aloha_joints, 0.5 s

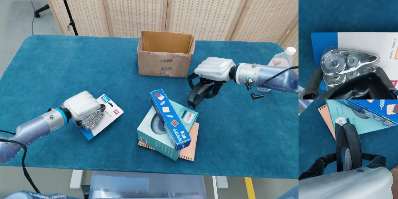R joints 29 -60 53 -98 -25 -15 -70, 398 -154 171, -16 13 -98, 65 76 0, 48, tips 10 93 117, 2 133 142, -8 83 87, -26 81 81, -40 82 67. L joints -31 -69 -4 -104 81 49 43, 336 229 53, -11 -14 -98, 76 -65 1, 82, tips 19 84 124, 32 154 135, 33 87 88, 41 86 64, 54 83 51. Camera 0 0 697, 56 2 -83, 6 -100 1
[-0.548, -1.197, -0.076, -1.814, 1.419, 0.848, 0.754, 0.80, 0.019, 0.084, 0.124, 0.032, 0.154, 0.135, 0.033, 0.087, 0.088, 0.041, 0.086, 0.064, 0.054, 0.083, 0.051, 0.501, -1.055, 0.917, -1.704, -0.445, -0.270, -1.217, 0.46, 0.010, 0.093, 0.117, 0.002, 0.133, 0.142, -0.008, 0.083, 0.087, -0.026, 0.081, 0.081, -0.040, 0.082, 0.067]

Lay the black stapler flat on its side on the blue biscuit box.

[-0.548, -1.197, -0.076, -1.814, 1.419, 0.848, 0.754, 0.37, 0.019, 0.084, 0.124, 0.032, 0.154, 0.135, 0.033, 0.087, 0.088, 0.041, 0.086, 0.064, 0.054, 0.083, 0.051, 0.618, -0.932, 0.845, -1.967, -0.457, -0.110, -1.128, 0.00, 0.010, 0.093, 0.117, 0.002, 0.133, 0.142, -0.008, 0.083, 0.087, -0.026, 0.081, 0.081, -0.040, 0.082, 0.067]
